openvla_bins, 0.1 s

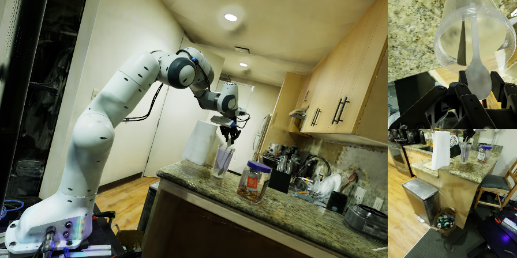R 213 73 1227, 8 89 45, -69 -27 67, 35. Camera 330, 29 -95 -8

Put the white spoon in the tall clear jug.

127 132 128 128 128 128 1
